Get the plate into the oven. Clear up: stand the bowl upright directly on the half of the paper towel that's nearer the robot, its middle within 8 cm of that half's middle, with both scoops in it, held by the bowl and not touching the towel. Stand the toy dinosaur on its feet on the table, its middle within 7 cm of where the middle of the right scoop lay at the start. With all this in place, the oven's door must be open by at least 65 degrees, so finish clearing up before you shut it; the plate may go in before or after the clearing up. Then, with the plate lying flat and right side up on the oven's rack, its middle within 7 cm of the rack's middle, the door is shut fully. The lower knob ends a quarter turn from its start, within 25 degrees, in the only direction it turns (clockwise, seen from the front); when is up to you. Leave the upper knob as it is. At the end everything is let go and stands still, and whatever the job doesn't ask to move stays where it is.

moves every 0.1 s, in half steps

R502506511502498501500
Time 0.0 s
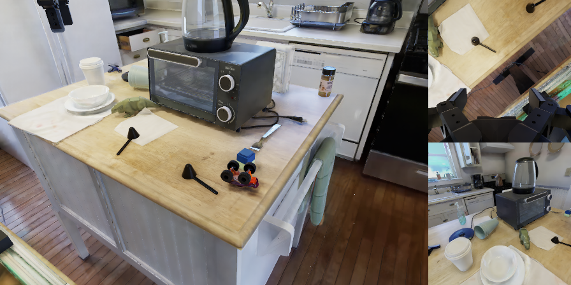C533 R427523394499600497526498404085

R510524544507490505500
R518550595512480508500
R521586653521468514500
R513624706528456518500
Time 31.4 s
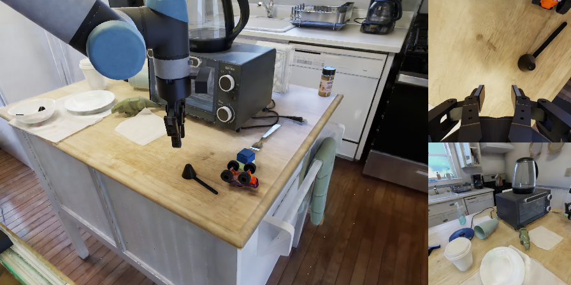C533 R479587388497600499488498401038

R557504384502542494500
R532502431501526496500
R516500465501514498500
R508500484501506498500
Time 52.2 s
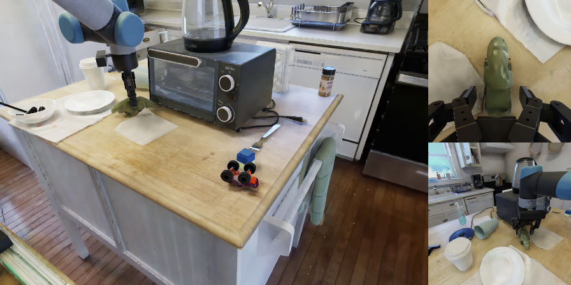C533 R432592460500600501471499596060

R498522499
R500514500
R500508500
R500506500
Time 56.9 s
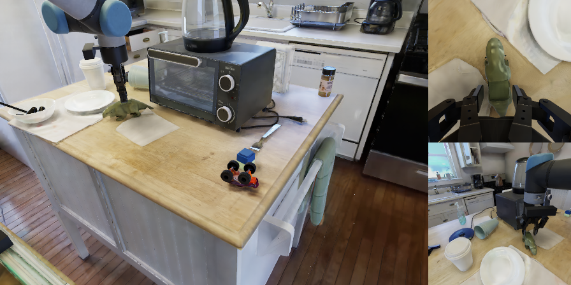C533 R427585455500600500471500596046

R500500500500500500519
R500500500500500500508
hold
hold
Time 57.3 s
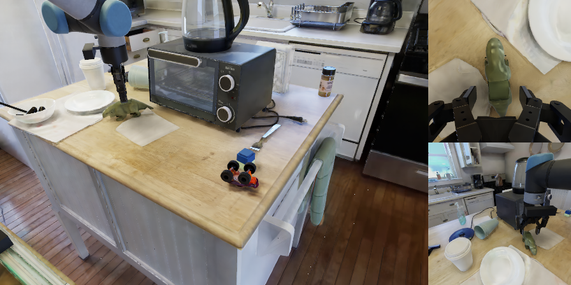C533 R427585455500600500471500596060

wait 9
R500512500500496500500
R500524500500494500500
R500536500500490500500
R498544499500490500500
R498550499500488500500
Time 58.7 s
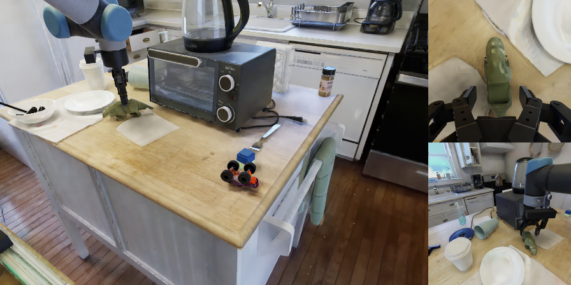C533 R427587455500600500469500595060

R499552497500488500500
R499546497500488500500
R499536497500492500500
R498524499
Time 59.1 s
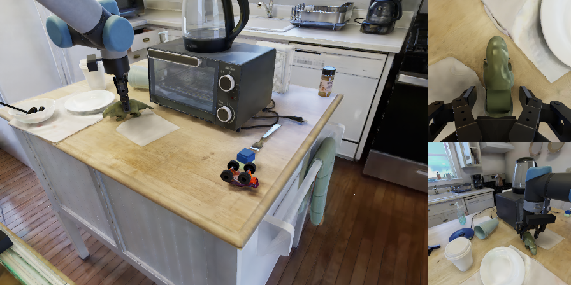C533 R427593454500600501464499593060

R498516499
R498510499
R498506499
R498506499
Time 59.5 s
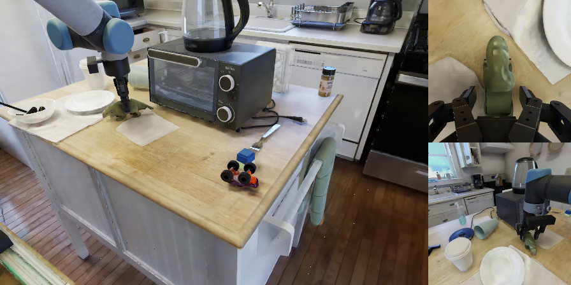C533 R427594454500600501463499593060

R498504499500500500460
R498502499500500500460
R500502500500500500460
hold
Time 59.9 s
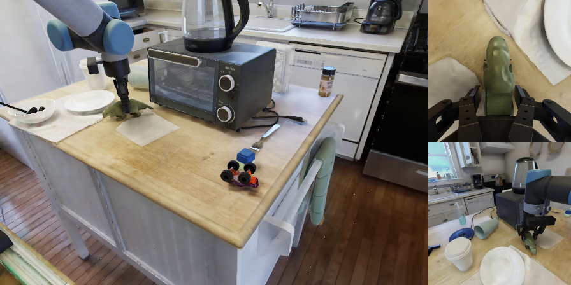C533 R427595454500600501463499593042

R500500500500500500460
R500500500500500500462
R500500500500500500462
R500500500500500500462
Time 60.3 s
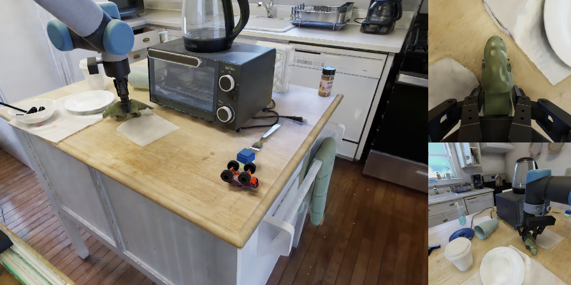C533 R427595454500600501463499593038

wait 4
R500488500
R500476500
R500464500
R501452503
R501446503
